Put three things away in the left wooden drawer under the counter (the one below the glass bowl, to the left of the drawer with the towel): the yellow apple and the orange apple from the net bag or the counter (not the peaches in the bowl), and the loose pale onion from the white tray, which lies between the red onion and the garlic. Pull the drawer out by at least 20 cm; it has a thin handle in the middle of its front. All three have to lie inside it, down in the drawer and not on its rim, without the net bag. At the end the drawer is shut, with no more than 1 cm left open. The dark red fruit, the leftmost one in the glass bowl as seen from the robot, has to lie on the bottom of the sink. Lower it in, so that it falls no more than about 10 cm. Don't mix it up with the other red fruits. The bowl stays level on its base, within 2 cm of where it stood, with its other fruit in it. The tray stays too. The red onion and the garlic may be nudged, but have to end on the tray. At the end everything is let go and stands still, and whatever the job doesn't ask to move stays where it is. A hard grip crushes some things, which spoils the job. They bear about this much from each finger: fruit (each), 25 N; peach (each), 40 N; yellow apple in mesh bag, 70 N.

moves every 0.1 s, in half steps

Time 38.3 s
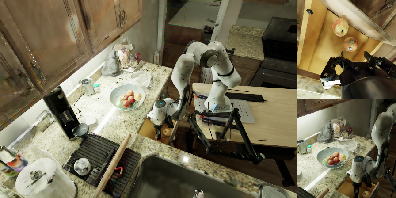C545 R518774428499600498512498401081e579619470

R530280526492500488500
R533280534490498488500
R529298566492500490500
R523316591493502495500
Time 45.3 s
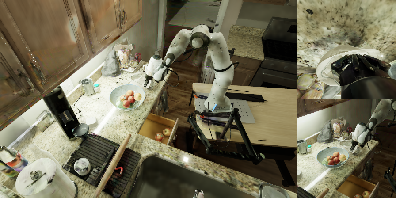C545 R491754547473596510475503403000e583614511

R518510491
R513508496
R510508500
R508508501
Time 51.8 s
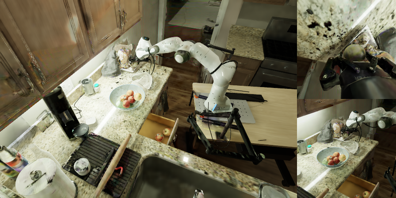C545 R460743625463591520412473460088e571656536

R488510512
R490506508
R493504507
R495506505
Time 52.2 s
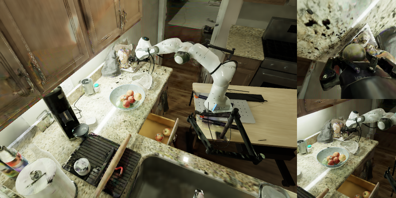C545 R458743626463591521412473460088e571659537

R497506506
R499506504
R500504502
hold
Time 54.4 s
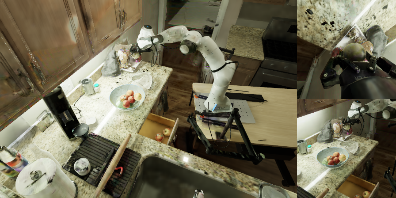C545 R466712619464590523412475460082e578631529

R595448305502476490490
R594480291504472490490
R592494289506470491490
R591494293507470493490
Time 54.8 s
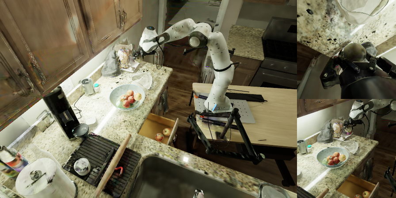C545 R475711592468593519416481450082e587613516

R590486299507470495490
R587480304507470497490
R585476308507472497490
R580474309508472499490
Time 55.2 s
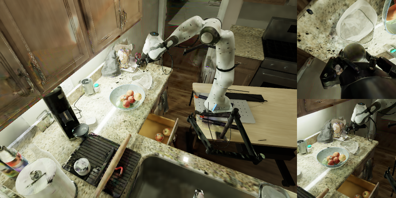C545 R485712564471594516423487438082e598602505

R576474308508474499490
R572476308506472501490
R570476309506472501490
R568476311506472501490
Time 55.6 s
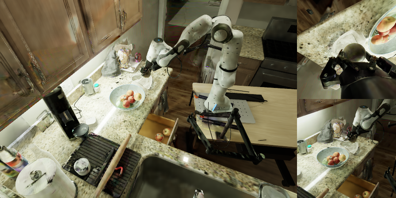C545 R494713537474595515431492428082e610596498

R565474314506472501490
R563474314506472501490
R563474316504472501490
R564476318504474501490
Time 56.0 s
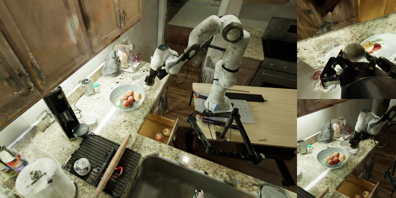C545 R503714510475596513440495420082e619593493

R564476318504474499490
R562486322505474497490
R559496326505474497490
R549524338503474494490
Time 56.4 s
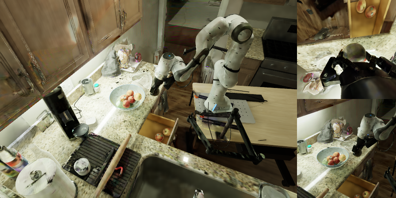C545 R512716482478597511450499413082e625592489

R541548349501476492490
R526584375500480490490
R508614394496484487490
R489642421492488486490
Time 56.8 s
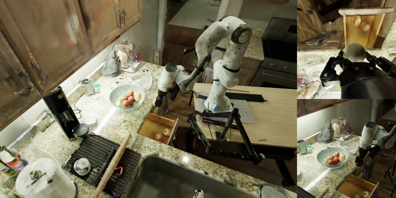C545 R520728465484598510458503409082e618594486

R470658438490490486490
R455664454488494488490
R448668460488496488490
R443668466488498488490
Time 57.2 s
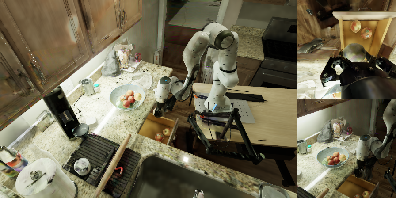C545 R520752460494600506460503408082e597602484

R442668470488498490490
R444658470489496492490
R448648473489496494490
R454618476492494499490
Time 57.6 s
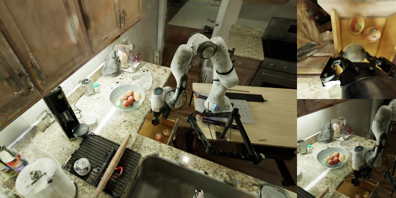C545 R517776458502600503459503409082e577617482

R459590479493494503490
R463550481495494505490
R467518482495494507490
R471496483497494508490
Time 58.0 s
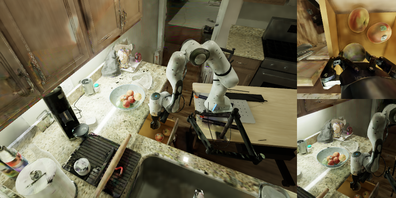C545 R515787458504600502459503409082e570626482

R473486483497494508490
R476484484497494508490
R480486484497494508490
R486488487497494506490
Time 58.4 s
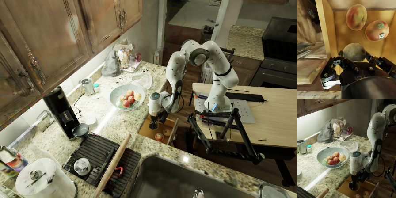C545 R513786457501600501460501408082e570626482

R494490491497496504490
R497492495
R500494500
R502494500
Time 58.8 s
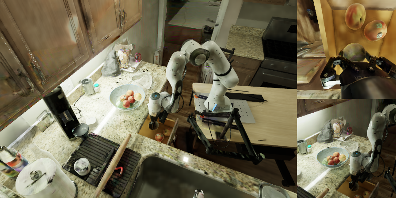C545 R512785456500600500461500408082e570626482

R502494500
R504496501
R504496501
R506498501
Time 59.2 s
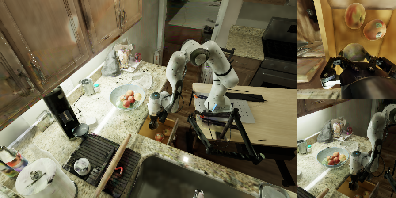C545 R511785456500600500461500408082e570626482

R506498501
R506500501
R506500501
R506500501
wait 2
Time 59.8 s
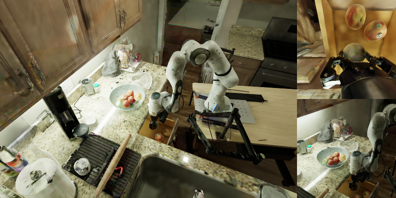C545 R512785456500600500461500408082e570626482

hold
hold
hold
hold
R500500500500500500514
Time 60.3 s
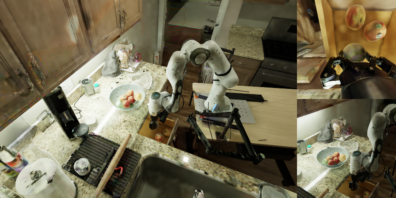C545 R512785456500600500461500408082e570625482

R500500500500500500506
R500478500500500500506
R500456500
R504420501
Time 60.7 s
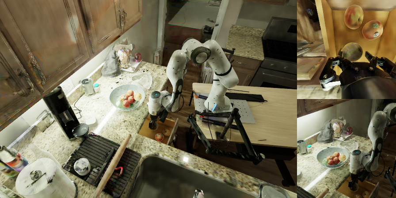C545 R511781455499600499461499408088e573623483

R508390503
R532374489
R555368473
R588406452
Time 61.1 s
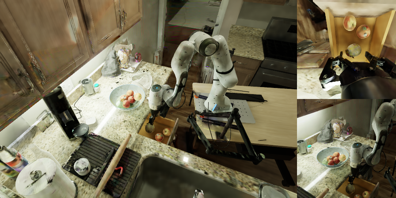C545 R513764452499600499461498408088e582612484

R608444438
R601478445
R586498452
R548504470
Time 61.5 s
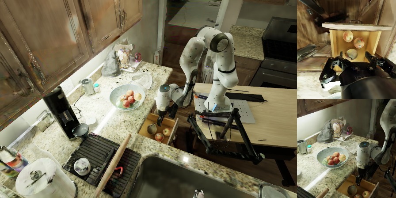C545 R527758445500600500463500407088e592605482

R519504483
R502504490
R495506493
R495506491
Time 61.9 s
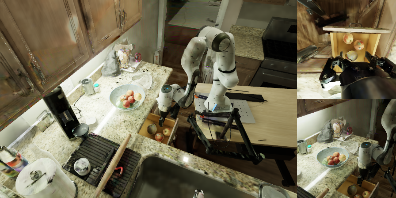C545 R529758444501600501463501407088e593604481

R495506491
R495506493
R497506493
R497508495
